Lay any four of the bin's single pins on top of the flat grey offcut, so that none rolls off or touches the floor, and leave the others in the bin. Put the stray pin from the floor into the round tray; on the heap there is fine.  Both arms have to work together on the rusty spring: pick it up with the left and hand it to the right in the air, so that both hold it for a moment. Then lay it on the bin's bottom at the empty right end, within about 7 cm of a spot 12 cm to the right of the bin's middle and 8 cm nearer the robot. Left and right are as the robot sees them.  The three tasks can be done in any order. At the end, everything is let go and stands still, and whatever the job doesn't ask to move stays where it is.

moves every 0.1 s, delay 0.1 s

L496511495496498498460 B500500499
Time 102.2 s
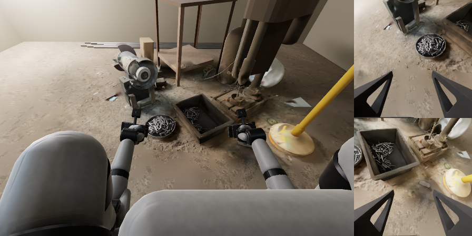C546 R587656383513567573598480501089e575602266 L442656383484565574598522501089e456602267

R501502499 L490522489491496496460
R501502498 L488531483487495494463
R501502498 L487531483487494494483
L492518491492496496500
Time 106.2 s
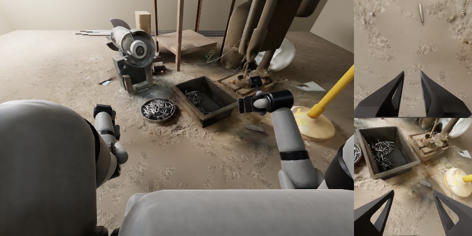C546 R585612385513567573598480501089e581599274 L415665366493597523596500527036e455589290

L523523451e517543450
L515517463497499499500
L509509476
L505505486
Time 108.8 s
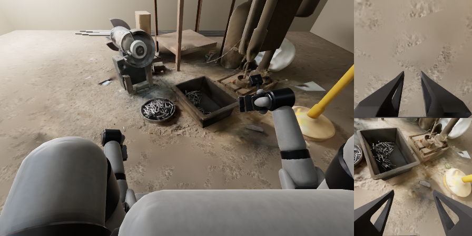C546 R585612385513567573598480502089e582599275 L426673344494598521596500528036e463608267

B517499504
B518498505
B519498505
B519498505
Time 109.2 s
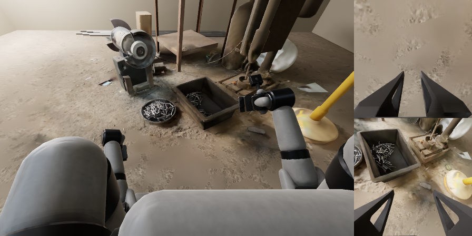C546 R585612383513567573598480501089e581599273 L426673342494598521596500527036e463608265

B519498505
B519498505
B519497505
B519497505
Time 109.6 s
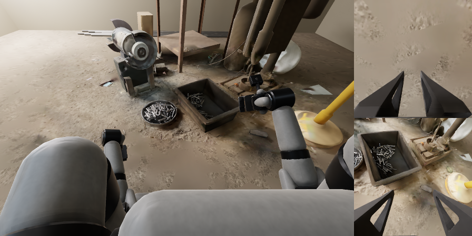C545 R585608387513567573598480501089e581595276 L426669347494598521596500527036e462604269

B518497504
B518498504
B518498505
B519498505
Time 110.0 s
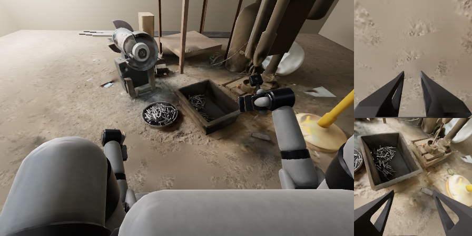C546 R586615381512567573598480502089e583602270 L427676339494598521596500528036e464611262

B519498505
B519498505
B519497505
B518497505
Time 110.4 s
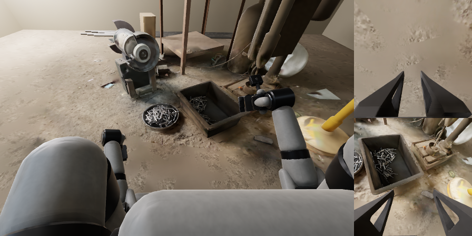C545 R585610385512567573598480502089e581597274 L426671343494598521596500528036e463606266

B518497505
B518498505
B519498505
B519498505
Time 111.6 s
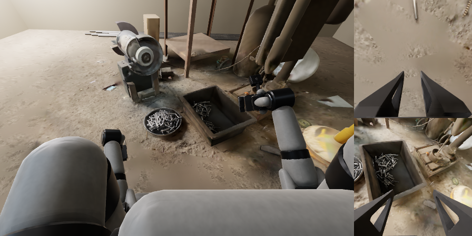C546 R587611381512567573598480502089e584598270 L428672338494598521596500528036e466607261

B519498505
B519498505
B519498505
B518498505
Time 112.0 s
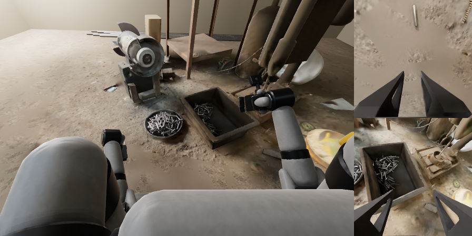C546 R587609383513567573598480501089e583596272 L428670342494598521596500527036e464605264

B518498505
B518498505
B518498505
B519498505
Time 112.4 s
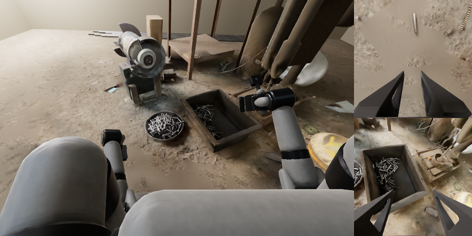C546 R589607382513567573598480501089e585595271 L430669342494598521596500527036e466603264

B519498504
B519498504
B519498505
B519498505
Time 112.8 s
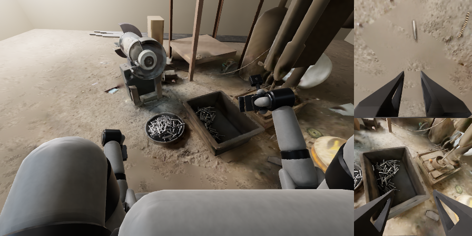C546 R584611383513567573598480502089e580598272 L425672342494598521596500528036e462607264

B518498505
B518498505
B518498505
B519498505
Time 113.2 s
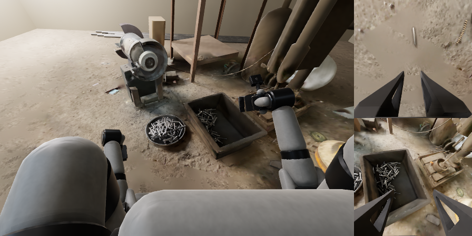C546 R588613381512567573598480502089e585601271 L430675339494598521596500528036e467609262

B519498505
B519498505
B519499505
B519499505
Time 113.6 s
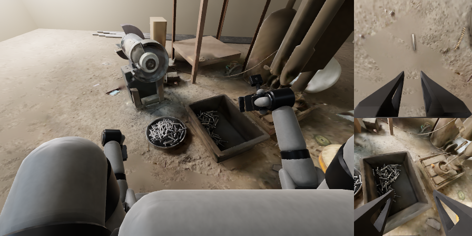C546 R584612384513567573598480501089e580599273 L424673342494598521596500527036e461608265

B519499505
B519499505
B519499504
B518499505
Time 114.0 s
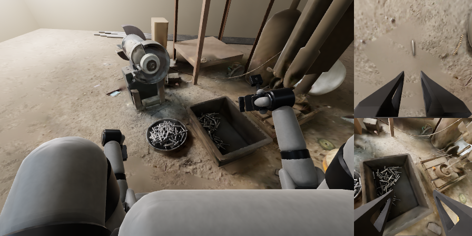C545 R587611384513567573598480501089e582598273 L427672343494598521596500527036e464607265

B518499505
B518499505
B519499505
B519499505
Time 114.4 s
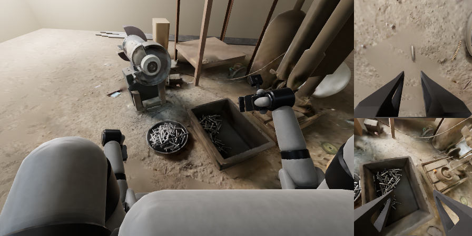C547 R582612380512567573598480502089e579599269 L423673338494598521596500528036e460608261

B519500504
B519500504
B519500505
B519499505
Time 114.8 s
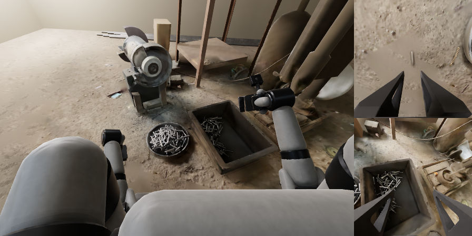C546 R584611384512567573598480502089e581598273 L425672342494598521596500528036e462607264

B519499505
B519499505
B519499505
B519499505
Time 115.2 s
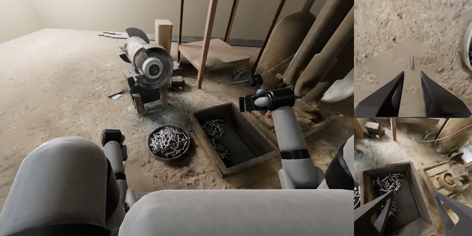C546 R584616383512567573598480502089e581603272 L426677340494598521596500528036e463612263

B514500503
B509500502
hold
hold
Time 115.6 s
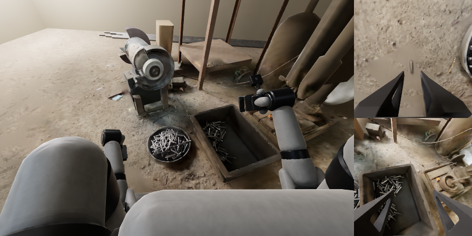C546 R590608380514567573598480500089e584595269 L430669341495598521597500526036e466604263

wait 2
L500504499
L500507498
L501507499
L501508497500499500500
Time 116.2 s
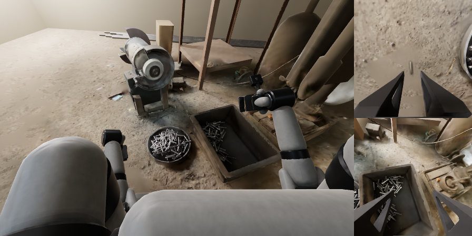C546 R590608380514567573598480500089e584595269 L431670341495597522597499526036e466604263

L500509497
L499509496
L499509496
L498509496500499501500
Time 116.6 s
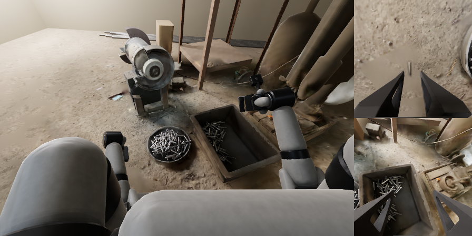C546 R590608380514567573598480500089e584595269 L432672341496597522596498526036e468604263

L498508496
L499509496
L499510496499499501500
L499508496
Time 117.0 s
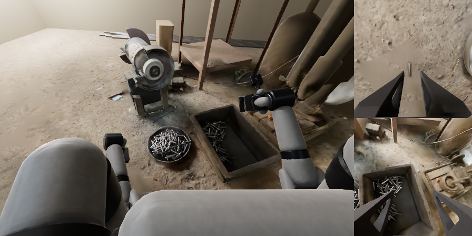C546 R590608380514567573598480500089e584595269 L431675340495597522596499527036e469604263

L499507497
L498508497500499501500
L498509496e508502501
L499509497
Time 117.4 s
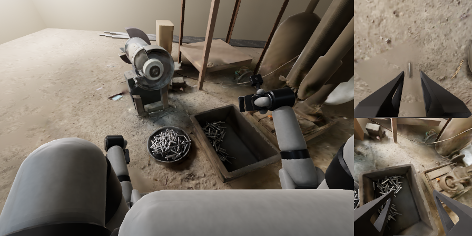C546 R590608380514567573598480500089e584595269 L431676339493597521596501529036e470604263

L502510499
L501507500
L500506500
L499508501
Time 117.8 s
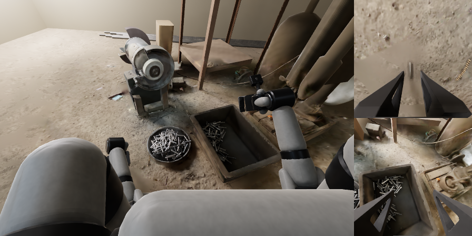C546 R590608380514567573598480500089e584595269 L431679338494598521596500529036e472604263

L499507500
L498503502
L499501503
L499502502
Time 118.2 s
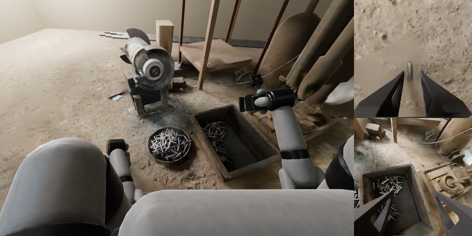C546 R590608380514567573598480500089e584595269 L432681338494598521596500528036e472604264

L498503502
L498504501
L498502502
L499502503
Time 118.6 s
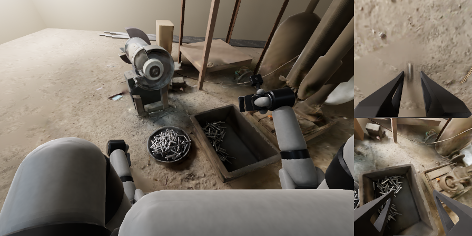C546 R590608380514567573598480500089e584595269 L432682338494598521596500528036e472604264

L499502503
L499503502
L498503502
L498502502
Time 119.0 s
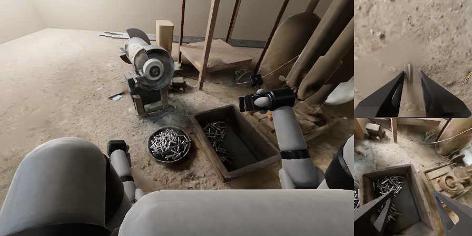C546 R590608380514567573598480500089e584595269 L432683338494598521596500528036e472604264

L500500500
L500500500
hold
hold
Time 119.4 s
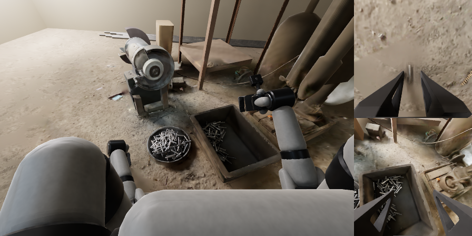C546 R590608380514567573598480500089e584595269 L431683339494598521596500529036e473604265

L501502500
L500503499
L500503499499500500463
L499503500500500500463
L500502500500500500479
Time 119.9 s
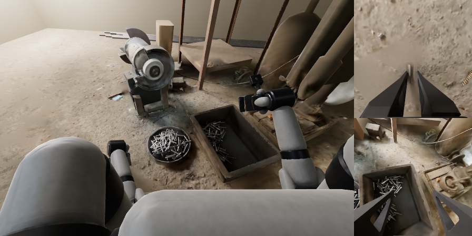C546 R590608380514567573598480500089e584595269 L432683339495598521596499529003e473604265

L498502500
L499503499
L499502499499500500495
L498502499500500500495
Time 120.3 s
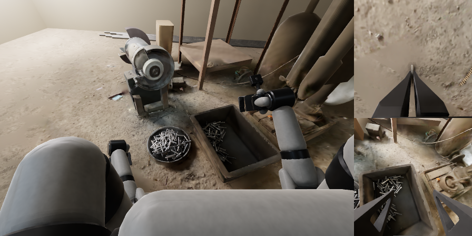C546 R590608380514567573598480500089e584595269 L432683339494598521596499529006e473604265

L499502498500500500495
L499502499
hold
L499501499
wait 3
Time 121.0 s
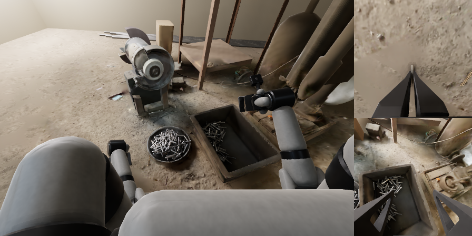C546 R590608380514567573598480500089e584595269 L432683339494598521596500529006e472604265

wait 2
L500502499
L500502500
hold
L500497500
L500493500
L501489500
L502485502
L511480509501505501495
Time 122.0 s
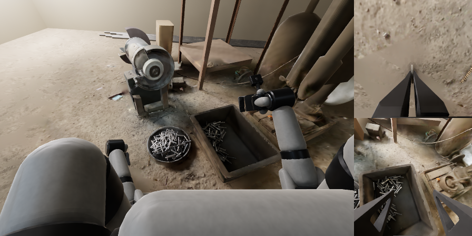C546 R590608380514567573598480500089e584595269 L431679338494598521596500529006e472605263

L518478514502510502495
L524477518503513502495
L523477517503513503495
L523479517502512503495
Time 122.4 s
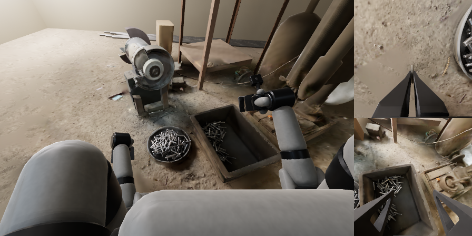C546 R590608380514567573598480500089e584595269 L439671344494597526599502516006e470605261

L524482518501512502495
L525483520500512501495
L524481525501511502495
L525485527502511502495
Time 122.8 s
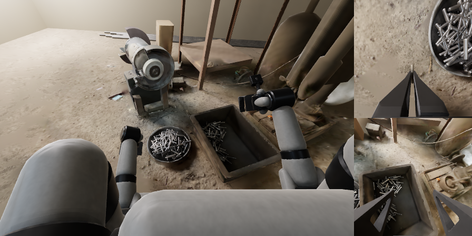C546 R590608380514567573598480500089e584595269 L451664351497596527600504497006e466604262

L527491525501511501495
L527497523502510501495
L528498527504510501495
L529500527505509501495
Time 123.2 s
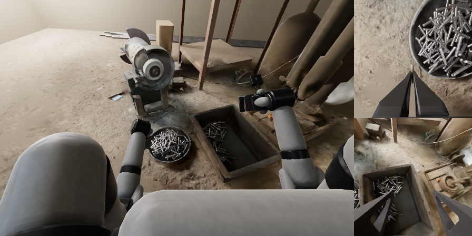C546 R590608380514567573598480500089e584595269 L462664358500596529598505483006e466602267

L530501527506509501495
L529502527507509502495
L530504526507509502495
L530504526506508501495
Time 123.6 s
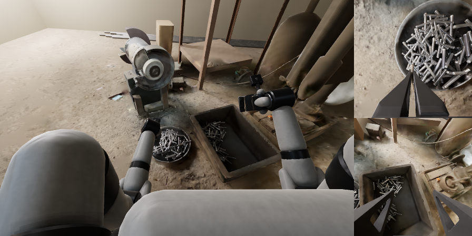C546 R590608380514567573598480500089e584595269 L473667367503593536595508471006e471600271

L526502524505507501495
L519499520505505501495
L516498517504502501495
L513500514
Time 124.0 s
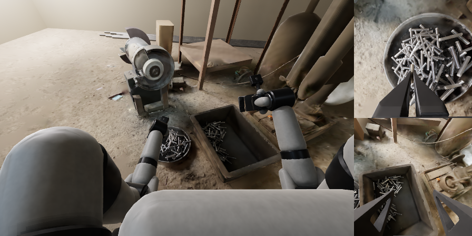C546 R590608380514567573598480500089e584595269 L481669372505592539593510466006e475599275

L514499515502499500495
L509497515
L507496512
L504498509
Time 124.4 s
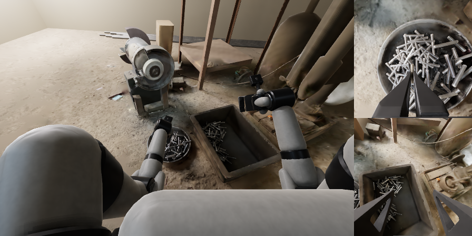C546 R590608380514567573598480500089e584595269 L486671375505592540594509466006e479597278

L500501507
L499503506
L500501506
L501498507
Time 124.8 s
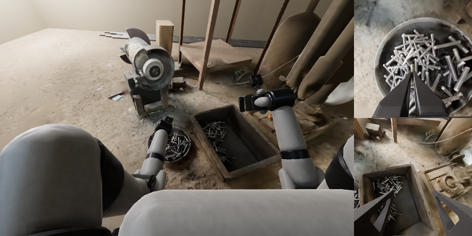C546 R590608380514567573598480500089e584595269 L486674375505592540594509466006e479597279

L500498507
L500497507
L500496506
L500495507
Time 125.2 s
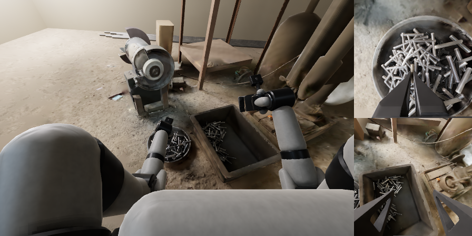C546 R590608380514567573598480500089e584595269 L486674375505592540594509467006e480596279

L500495507
L500495507
L500495506
L500496505
L500499502
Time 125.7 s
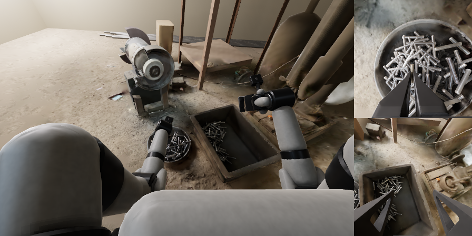C546 R590608380514567573598480500089e584595269 L486673376505591541594510467006e480596280

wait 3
L500500501500500500519
L500500501500500500519
L501500500500500500515
L500501499
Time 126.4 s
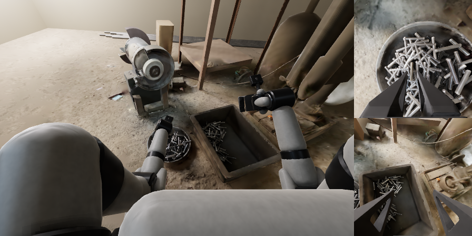C546 R590608380514567573598480500089e584595269 L486673377505591541594510467023e480596280

L500496499
L500490499
L497480492499499500500
L492476484497497499500
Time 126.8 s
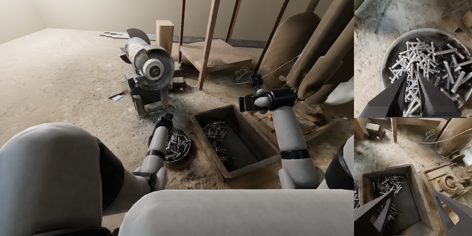C546 R590608380514567573598480500089e584595269 L486665378504590543594511468023e478596279

L485477476493496498500
L483479472489496497500
L481486472486497497500
L480491474484497497500
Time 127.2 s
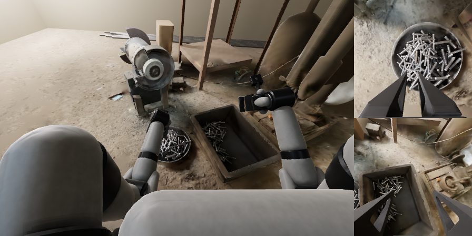C546 R590608380514567573598480500089e584595269 L478657368503595530596505472023e471597277

L478496476485497498500
L478500477486497498500
L480509474492496498500
L473513470497495500500e472506478
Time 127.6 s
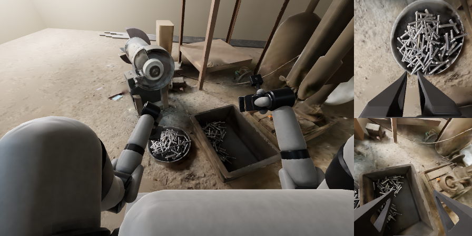C546 R590608380514567573598480500089e584595269 L473656360506599516597498475023e461595277

L475520470503495500500
L488529468505496499500
L496532470505496498500
L497528476504497499500
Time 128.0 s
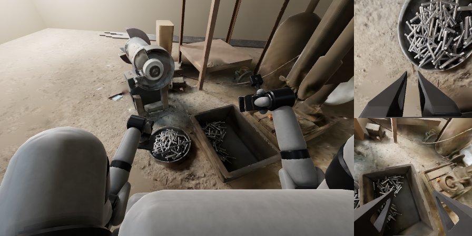C546 R590608380514567573598480500089e584595269 L465663350506597523598499482023e456599266

L497520483504498499500
L498517487503499500500
L497515489503499500500
L498514489503499500500
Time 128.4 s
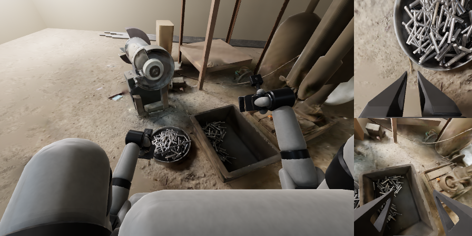C546 R590608380514567573598480500089e584595269 L465669346506595529599498484023e457603257

L497512490e494502488
L498510492501500501500e493500493
L499510495
L502511496
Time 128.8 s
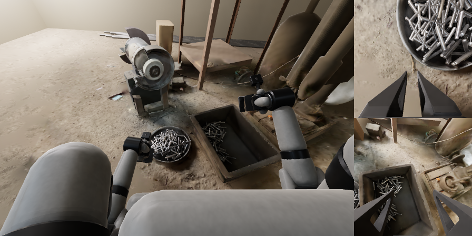C546 R590608380514567573598480500089e584595269 L463672345504594533599502485023e456603253

L503513495
L503512496
L503508497
L504505497
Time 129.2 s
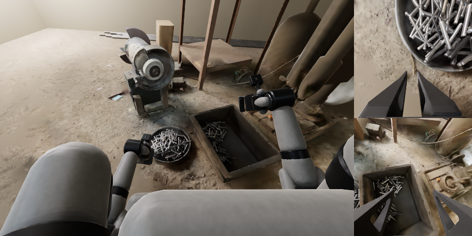C546 R590608380514567573598480500089e584595269 L463675344504595532599501485023e456603253

L504503498
L504503498
L504503498
L504503498
L502503498
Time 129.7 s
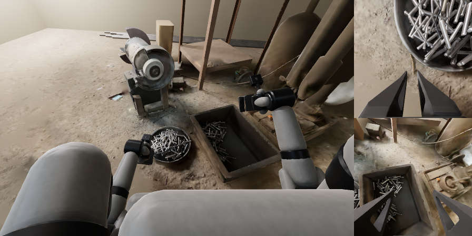C546 R590608380514567573598480500089e584595269 L463675344504595532599501485023e456604253

L501503498
L501503498
L500503499
L500502499
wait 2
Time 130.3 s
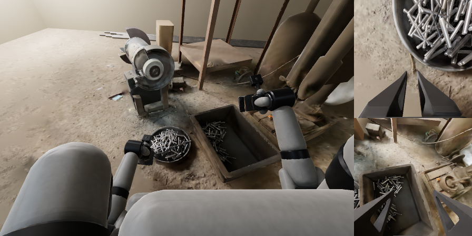C546 R590608380514567573598480500089e584595269 L463676343504595532599501485023e456604253

hold
L501505500
L501508500
L502510499500501499500
L502509500
L501510500
